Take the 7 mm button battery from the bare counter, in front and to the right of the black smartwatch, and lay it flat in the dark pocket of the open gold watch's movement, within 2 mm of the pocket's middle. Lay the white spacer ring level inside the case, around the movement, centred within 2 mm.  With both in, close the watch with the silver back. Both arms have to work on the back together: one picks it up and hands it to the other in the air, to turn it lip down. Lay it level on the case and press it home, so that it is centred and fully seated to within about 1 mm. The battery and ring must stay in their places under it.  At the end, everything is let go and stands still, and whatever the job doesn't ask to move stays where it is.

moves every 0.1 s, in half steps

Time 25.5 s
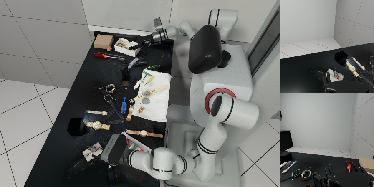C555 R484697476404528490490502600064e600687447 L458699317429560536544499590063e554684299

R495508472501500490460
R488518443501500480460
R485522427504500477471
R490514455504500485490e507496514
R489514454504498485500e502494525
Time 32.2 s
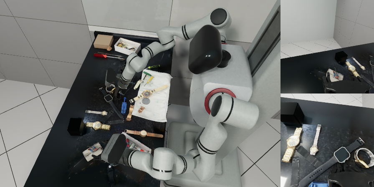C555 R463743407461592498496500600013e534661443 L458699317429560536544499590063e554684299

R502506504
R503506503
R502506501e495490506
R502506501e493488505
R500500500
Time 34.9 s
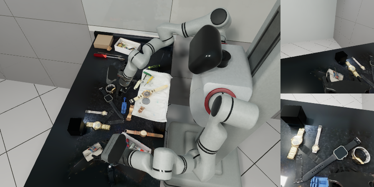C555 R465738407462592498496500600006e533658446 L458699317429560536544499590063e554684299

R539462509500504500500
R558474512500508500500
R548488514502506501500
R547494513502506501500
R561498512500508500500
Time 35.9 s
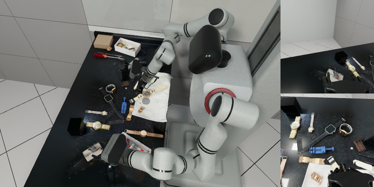C555 R496732412461592503509500600006e544666457 L458699317429560536544499590063e554684299

R563502509500508500500e531532497
R559502505500506500500e529530496
R536502501
R528500500500504500500
R529498503
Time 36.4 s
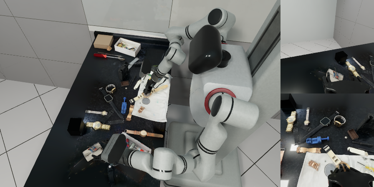C555 R508732413462592506514500599006e549671457 L458699317429560536544499590063e554684299

R528500500498502499500
R523500501
R518500500500502500500e495494503
R514498499e489490504
R509496502500500503500
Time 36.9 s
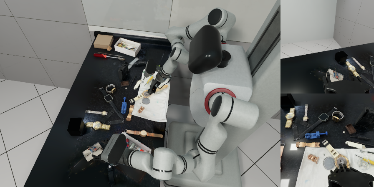C555 R514733413462592506516500599006e549671458 L458699317429560536544499590063e554684299

R510498503
R512500505500502500500
R509498502e490490502
R503498500e487488503
R496496499
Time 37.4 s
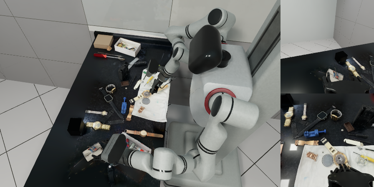C555 R516733414463593506517500599006e549670459 L458699317429560536544499590063e554684299

R496498499
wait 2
R493502499500490500500
R490506499500480500500
R490508502500480500500
R492508504500480500500
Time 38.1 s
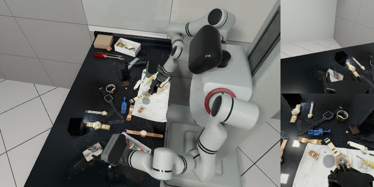C555 R514734414462592501504500600006e549668463 L458699317429560536544499590063e554684299

R490508502500478500500
R492508504500482500500
R491508505500480500500
R489510504500476500500
R491508505500482500500
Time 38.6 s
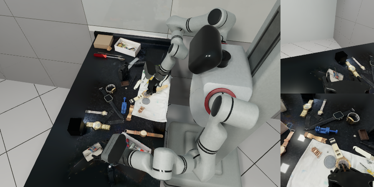C555 R512735413462592494484500599006e550664470 L458699317429560536544499590063e554684299

R491508505500482500500
R490510502500478500500
R491510505500482500500
R493510505500484500500
R493512505500484500500
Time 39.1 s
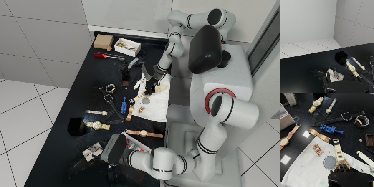C555 R509738414464592486465500594006e552659476 L458699317429560536544499590063e554684299

R495510503500488500500
R496510505
R499514504
R502512504e511512499
R502508501
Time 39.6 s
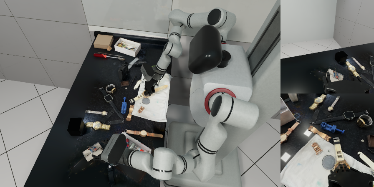C555 R509741415464592485462500592006e553659477 L458699317429560536544499590063e554684299

hold
hold
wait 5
R497498500
hold
hold
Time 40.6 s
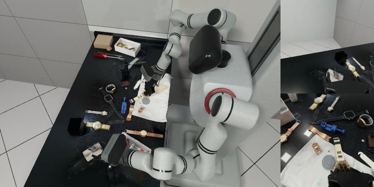C555 R509741415464592485462500592006e554659477 L458699317429560536544499590063e554684299

hold
hold
hold
hold
R500500503
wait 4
R500500500501498498514
R500500500500498500505
hold
hold
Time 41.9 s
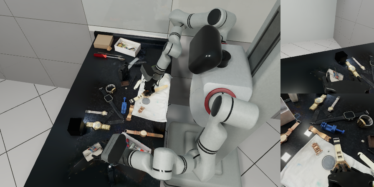C555 R509741415464592485461500592012e554659477 L458699317429560536544499590063e554684299

hold
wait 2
R500498500
R500496500
R506496502507500485489
R510496506513502472489
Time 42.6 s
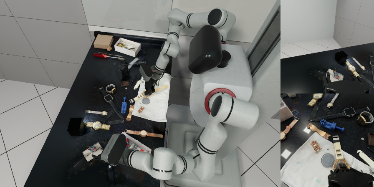C555 R510741416469594487461500592004e551657476 L458699317429560536544499590063e554684299

R509496502513500469500
R514500499511498468500
R516500500511500468500
R514500499511500468500
R509504495508500481500
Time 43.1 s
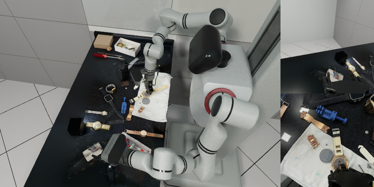C555 R513741418498600500462500592000e537651465 L458699317429560536544499590063e554684299

R505506491
R504506495
R501506498
R500504497
hold
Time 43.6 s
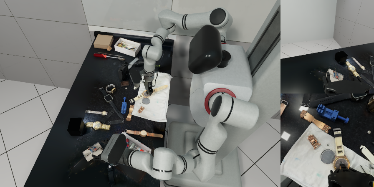C555 R513742417500600501462499592000e536651463 L458699317429560536544499590063e554684299

R500502497
hold
R500500500
hold
R500498500
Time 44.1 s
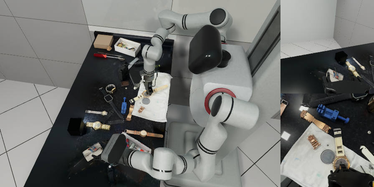C555 R513742417500600501462499592000e536651463 L458699317429560536544499590063e554684299

hold
R500496500
R500494500
R504496501
R507498504
R505500504
R500500506
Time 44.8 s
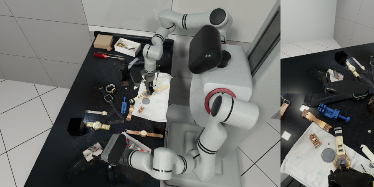C555 R514741417500600500461500592000e536651463 L458699317429560536544499590063e554684299

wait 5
R502502501
R502506501
R502506501
R501506498
R498504496
R498502496
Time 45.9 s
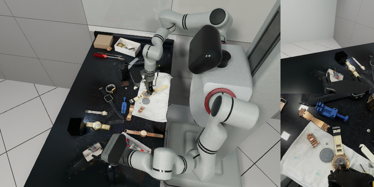C555 R514742418500600501462499593000e537652464 L458699317429560536544499590063e554684299

R498500493
R498500493
R496500492
R496500492
R498498490
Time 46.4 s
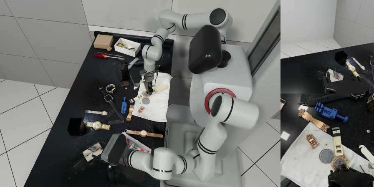C555 R513742418500600501462499593000e536652463 L458699317429560536544499590063e554684299

R498498490
R498496493
R498494493
R495494491
R491496489
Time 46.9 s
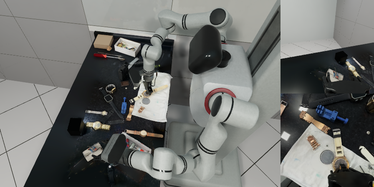C555 R512742417500600501462499593000e536651462 L458699317429560536544499590063e554684299

R493498489
R498500490
R501502493
R501502493
R500504494
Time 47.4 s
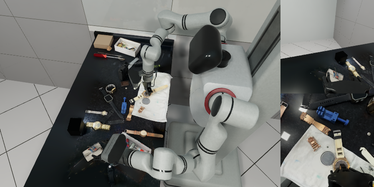C555 R511742417500600501462499592000e535651462 L458699317429560536544499590063e554684299

R500504494
R501504496
R501504496
R501506496
R501506496
R501506496
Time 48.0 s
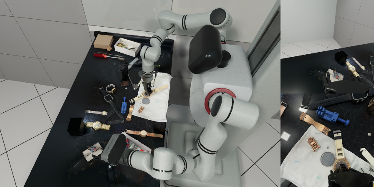C555 R511742416500600501462499592000e535652461 L458699317429560536544499590063e554684299

R500500500
hold
R500498500
hold
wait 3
R501494498
